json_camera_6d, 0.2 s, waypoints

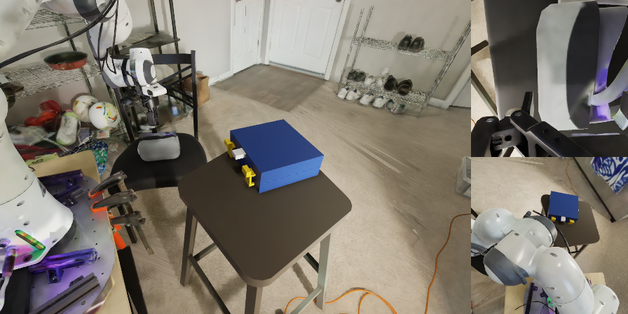R -371 -130 1090, 2 86 50, -18 -49 85, 87. Camera 441, 3 -77 -64
{"arm": {"position": [-0.371, -0.130, 1.090], "rotation": [-0.983, 0.111, -0.148, -0.184, -0.492, 0.851], "gripper": 0.087}}

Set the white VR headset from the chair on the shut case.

{"arm": {"position": [-0.372, -0.123, 1.089], "rotation": [-0.985, 0.120, -0.127, -0.171, -0.495, 0.852], "gripper": 0.087}}
